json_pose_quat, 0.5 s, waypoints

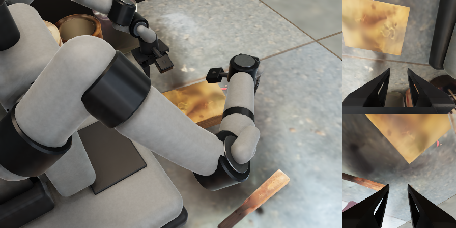R 502 -68 192, 9 1 -100, 82 57 8, 41. L 344 184 191, 2 -13 -99, -100 4 -2, 41. Camera -3 -469 947, 32 51 -80, 84 -54 -1
{"right": {"position": [0.502, -0.068, 0.192], "rotation": [0.039, 0.465, 0.884, 0.024], "gripper": 0.041}, "left": {"position": [0.344, 0.184, 0.191], "rotation": [0.040, 0.692, -0.719, 0.055], "gripper": 0.041}}

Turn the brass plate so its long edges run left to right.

{"right": {"position": [0.520, -0.047, 0.147], "rotation": [0.043, 0.525, 0.850, 0.030], "gripper": 0.043}, "left": {"position": [0.343, 0.181, 0.144], "rotation": [0.050, 0.768, -0.636, 0.063], "gripper": 0.042}}
